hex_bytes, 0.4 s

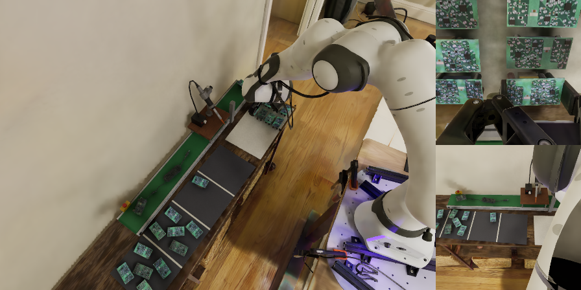R 178 965 773, -14 99 9, -57 0 -82, 61. Camera 993, 0 86 51, 100 0 0

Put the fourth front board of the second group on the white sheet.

7FD8027FB800800800C1F
